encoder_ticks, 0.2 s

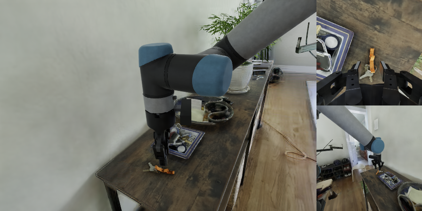R joints -182 -72 114 -132 -90 153, 530 117 67, 0 -1 -100, -42 91 0, 36. Camera 299 435 410, 54 -73 -43, -82 -56 -8
-20,1231,3340,549,1022,3794,36

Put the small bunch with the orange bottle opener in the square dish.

-15,1232,3340,548,1022,3795,36
